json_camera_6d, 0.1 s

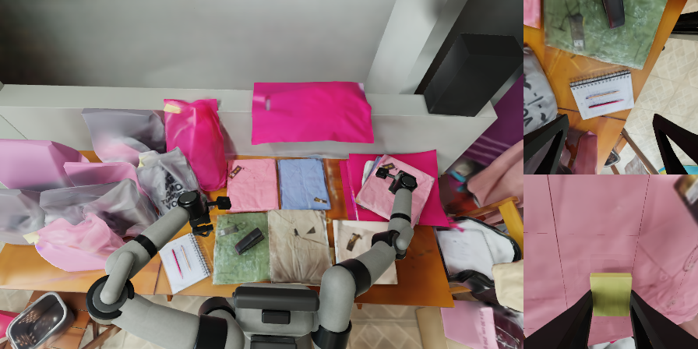R 596 66 1288, 16 34 93, 55 -81 20, 36. L -204 173 1019, 5 63 78, 29 74 -61, 87. Camera 1246, -1 -53 -85
{"right": {"position": [0.596, 0.066, 1.288], "rotation": [-0.820, -0.478, 0.315, 0.550, -0.809, 0.205], "gripper": 0.036}, "left": {"position": [-0.204, 0.173, 1.019], "rotation": [0.954, -0.258, 0.150, 0.295, 0.735, -0.610], "gripper": 0.087}}

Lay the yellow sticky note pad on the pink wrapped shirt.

{"right": {"position": [0.591, 0.064, 1.293], "rotation": [-0.824, -0.479, 0.304, 0.548, -0.809, 0.211], "gripper": 0.000}, "left": {"position": [-0.204, 0.173, 1.019], "rotation": [0.954, -0.260, 0.151, 0.297, 0.734, -0.610], "gripper": 0.088}}
